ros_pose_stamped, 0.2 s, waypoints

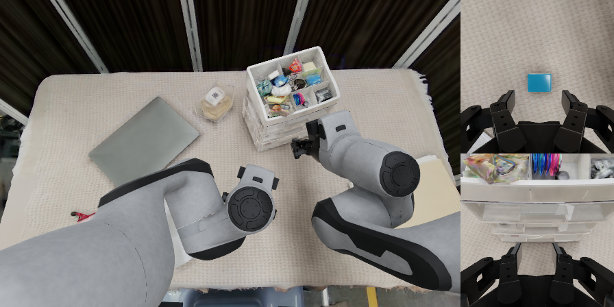R 548 -184 152, 52 21 -83, 37 -93 0, 40. L 380 -38 84, 17 -5 -98, -29 -96 0, 61. Camera 260 8 831, 34 1 -94, 3 -100 0
right_pose: {position: {x: 0.5483, y: -0.1837, z: 0.1524}, orientation: {x: -0.940, y: -0.179, z: -0.285, w: 0.055}}
right_gripper: {position: 0.0398}
left_pose: {position: {x: 0.3799, y: -0.0378, z: 0.0842}, orientation: {x: 0.985, y: -0.148, z: 0.090, w: 0.012}}
left_gripper: {position: 0.0608}

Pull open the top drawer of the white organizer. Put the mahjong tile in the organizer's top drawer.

right_pose: {position: {x: 0.5482, y: -0.1850, z: 0.1524}, orientation: {x: -0.940, y: -0.179, z: -0.284, w: 0.055}}
left_pose: {position: {x: 0.3785, y: -0.0383, z: 0.0840}, orientation: {x: 0.985, y: -0.147, z: 0.090, w: 0.014}}
left_gripper: {position: 0.0610}
